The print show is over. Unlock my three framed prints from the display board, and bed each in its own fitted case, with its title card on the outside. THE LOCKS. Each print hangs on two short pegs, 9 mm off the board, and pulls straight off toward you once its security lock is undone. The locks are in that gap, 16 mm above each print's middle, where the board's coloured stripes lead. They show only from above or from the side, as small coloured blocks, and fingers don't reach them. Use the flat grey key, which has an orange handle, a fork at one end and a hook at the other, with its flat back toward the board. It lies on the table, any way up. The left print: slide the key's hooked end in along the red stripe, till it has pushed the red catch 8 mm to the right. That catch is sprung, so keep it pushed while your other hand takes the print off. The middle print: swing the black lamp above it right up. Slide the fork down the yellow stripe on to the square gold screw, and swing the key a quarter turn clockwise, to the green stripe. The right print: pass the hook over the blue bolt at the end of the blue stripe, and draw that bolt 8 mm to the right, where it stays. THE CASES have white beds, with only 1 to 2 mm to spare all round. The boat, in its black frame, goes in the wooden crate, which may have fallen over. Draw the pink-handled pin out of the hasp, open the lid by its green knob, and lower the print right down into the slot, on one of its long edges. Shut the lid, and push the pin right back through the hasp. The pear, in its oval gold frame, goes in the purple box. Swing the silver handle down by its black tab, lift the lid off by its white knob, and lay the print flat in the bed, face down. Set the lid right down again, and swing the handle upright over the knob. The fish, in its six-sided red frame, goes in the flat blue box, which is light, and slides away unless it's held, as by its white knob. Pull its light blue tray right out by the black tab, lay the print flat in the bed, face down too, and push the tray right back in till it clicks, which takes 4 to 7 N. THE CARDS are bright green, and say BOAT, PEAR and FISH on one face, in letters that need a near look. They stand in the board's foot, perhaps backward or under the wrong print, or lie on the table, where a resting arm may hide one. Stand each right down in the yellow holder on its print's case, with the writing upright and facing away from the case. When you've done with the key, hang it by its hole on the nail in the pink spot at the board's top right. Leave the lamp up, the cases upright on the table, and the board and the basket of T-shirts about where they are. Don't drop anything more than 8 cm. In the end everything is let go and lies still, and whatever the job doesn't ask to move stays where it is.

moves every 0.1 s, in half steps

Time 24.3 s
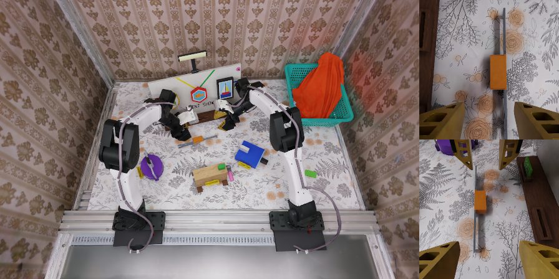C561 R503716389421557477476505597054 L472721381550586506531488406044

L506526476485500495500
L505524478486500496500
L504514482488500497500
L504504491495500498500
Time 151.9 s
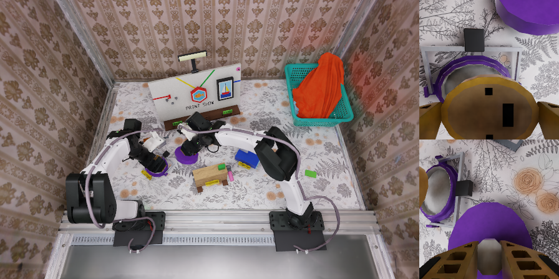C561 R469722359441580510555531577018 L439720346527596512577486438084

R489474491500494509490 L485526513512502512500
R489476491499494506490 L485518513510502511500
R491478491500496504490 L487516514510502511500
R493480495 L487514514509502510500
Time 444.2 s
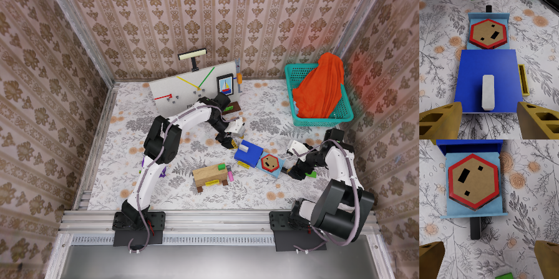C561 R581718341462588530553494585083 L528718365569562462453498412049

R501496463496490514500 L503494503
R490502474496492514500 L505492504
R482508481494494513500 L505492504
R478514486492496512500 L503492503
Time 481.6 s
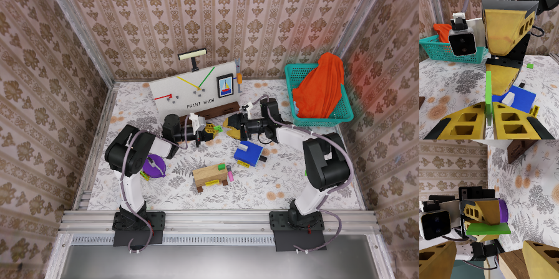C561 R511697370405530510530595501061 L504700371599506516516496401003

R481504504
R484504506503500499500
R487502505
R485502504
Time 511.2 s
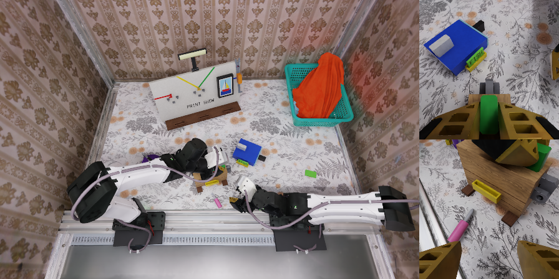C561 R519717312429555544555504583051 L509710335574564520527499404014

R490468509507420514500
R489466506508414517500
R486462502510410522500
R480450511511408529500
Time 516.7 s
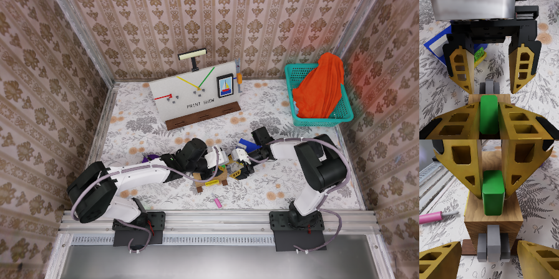C561 R514721335412541476474501597051 L509710335574564520527499404014

R498504504
hold
R498498504
R498496504
R499496502
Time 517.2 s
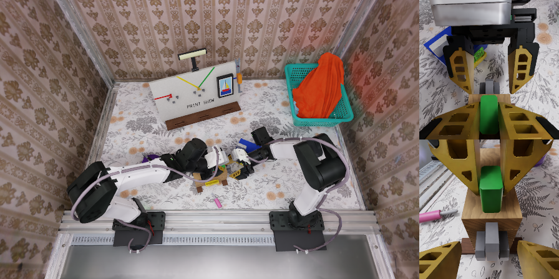C561 R514721335412541476474501597051 L509710335574564520527499404014

hold
hold
hold
R500498500500500500464
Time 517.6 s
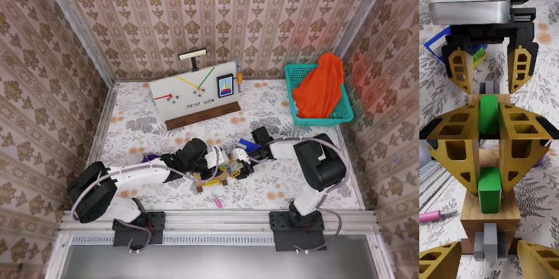C561 R514721335412541476474501597043 L509710335574564520527499404014

R500498500500500500464
R500498500500500500481
R501498498498500499491
R501498498498500499491
R500498500500500500491
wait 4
L492482499498500504508
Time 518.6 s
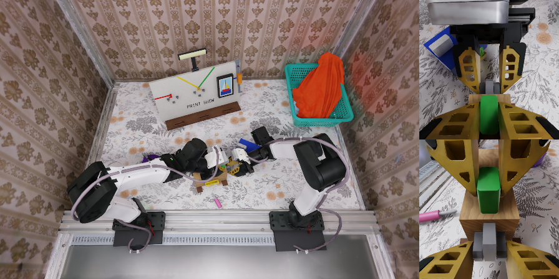C561 R514721335412541476474501597026 L508710335574564520527499404014

L484462497499498508500
L477442498498498510500
L471428500498498510500
L466430498497500512500
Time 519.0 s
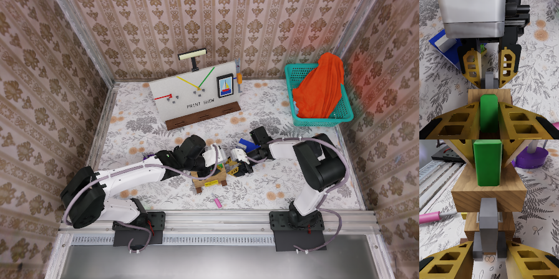C561 R513721335412542475473501596026 L505705334569569520528499404014

L464432493497500512500
L458436492498500510500
L454438490498502510500
L450444489496502509500
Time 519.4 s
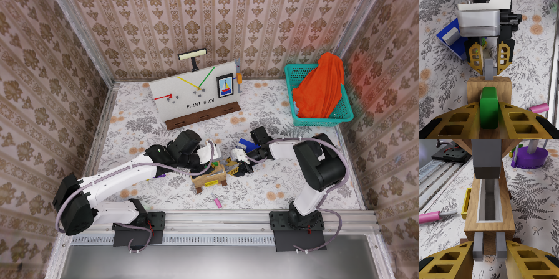C561 R513721335412542475473501596026 L499697332564574518528500404014

L446448489496502509500
L442452487498502510500
L440454487498502510500
L438462486498502510500
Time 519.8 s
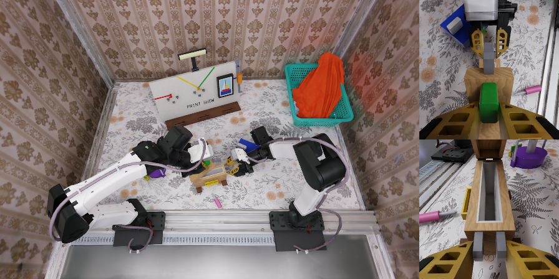C561 R513721335412541476474501596026 L490691330560578517528499404014

L437466485498500510500
L435474484498500510500
L433478483498500510500
L433486483497502512500
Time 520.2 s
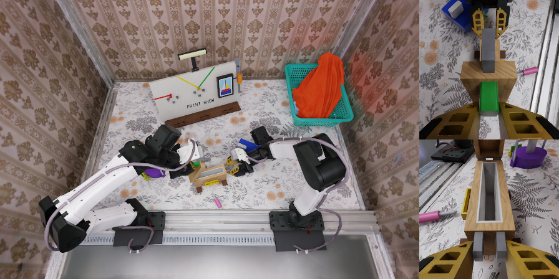C561 R514721335412541476474501596026 L481689327556582516528499404014

L433492483497502512500
R500500496 L438498486497502512500
R500500496 L445500486498502510500
R500500496 L455502489499500508500
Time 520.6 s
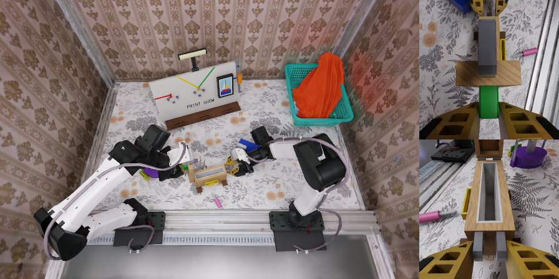C561 R514721335412541476474501597026 L472690325550585513527499404014

R500500496 L470498493
L476500496501500503500
L479500497
L477502497501500503500
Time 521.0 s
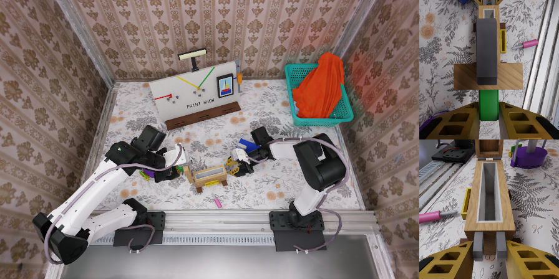C561 R514721335412541476474501597026 L468691324548587513527499404014

L477502497
L477504498
L477504498500500504500
L479504497
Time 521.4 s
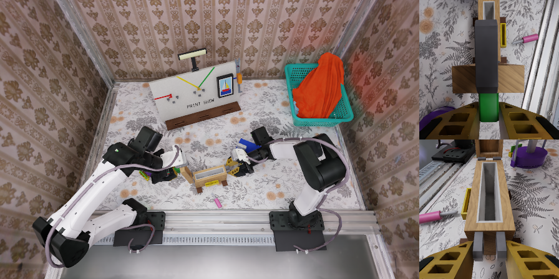C561 R514721335412541476474501597026 L466692323548587512527499404014

L485502500
L488500501
L490498502
L493498501
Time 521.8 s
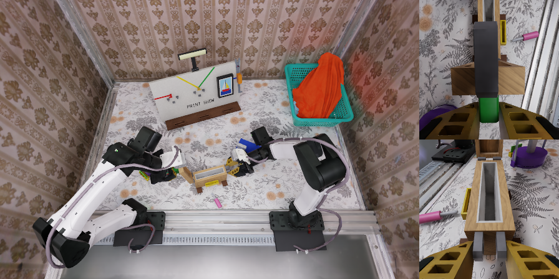C561 R514721335412541476474501597026 L465692323547588512527499404014

L493498501
L495498502
L495496502
L497496503
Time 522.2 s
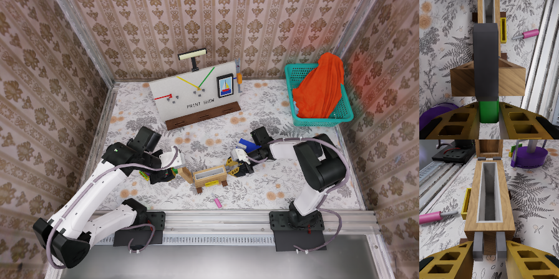C561 R514721335412541476474502597026 L464693323546588511527498404014

L498496504
L500496504
L502496505
L503496503
L503496503
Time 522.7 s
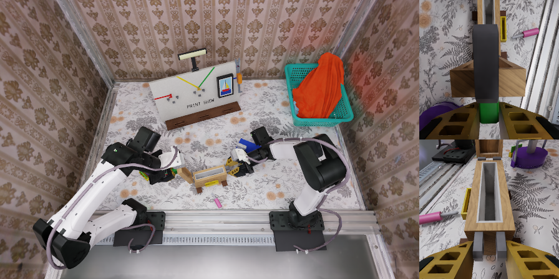C561 R514721335412541476474502597026 L464693322546588511527498404014

R502502501500500500540 L503494503503500499521
R503502503500500500540 L504494502501500498521
R505502502500500500540 L505494502502500496512
R505502504500500500527 L509494504
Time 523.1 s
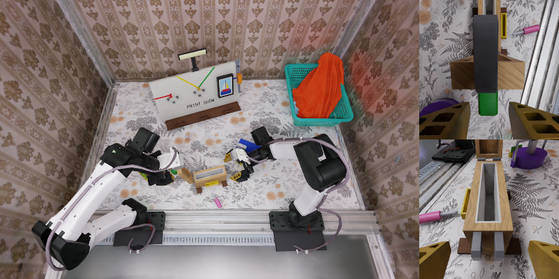C561 R514721335412541476474500596078 L462693322544589512528499404034

R532476512500500500519 L492454499506500507500
R559452520498500499507 L473414492512500518500
R550444546499514502500 L475422493510500517500
R524446559498526504500 L479468488500502515500
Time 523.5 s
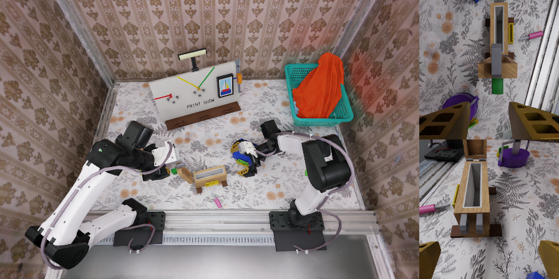C561 R521716342411542483480497598091 L461679323542588522528510405034

R502468536494522504500 L483516484489500515500
R493474551491530505500 L490520487489502510500
R493480571491538505500 L497514492493502506500
R494486563494534504500 L500512496494502504500
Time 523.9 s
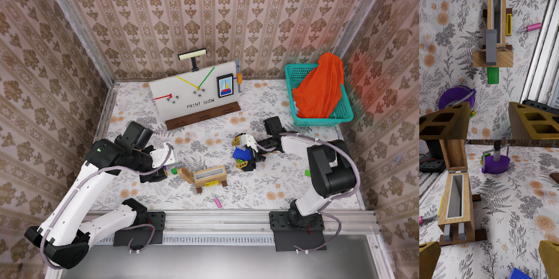C561 R520711348408540493492499600091 L459680321539590519529508404034

R494480578498538504500 L502510496
R494478592501546503500 L503508499
R497482580501540503500 L501506498
R498476589503544503500 L501506498
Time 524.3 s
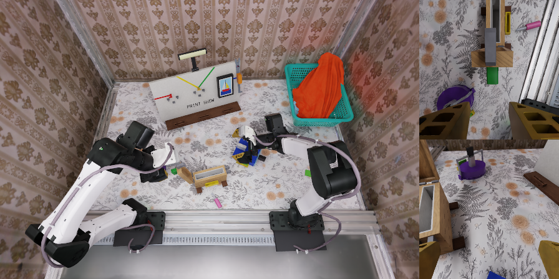C561 R519709357408538508508500600091 L459681321538591517528507404034

R496472597503548503500 L501504498
R498476584504542502500
R496474592505546504500
R497472601505550504500
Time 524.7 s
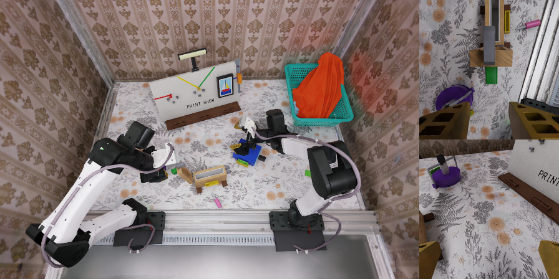C561 R520706367411538525527500596091 L459681321537591517528506404034

R495474590505542504500
R493472600507544505500
R492468612507550505500
R491472599508544506500
